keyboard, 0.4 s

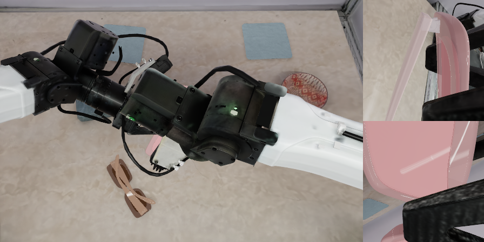R 8 464 267, -11 74 67, -88 -38 28, 43. L -25 495 241, 86 42 -27, 16 -74 -66, 39. Camera 701, 1 89 45, 100 -1 0

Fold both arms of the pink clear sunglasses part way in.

R> a1 r1 x5 L> x1
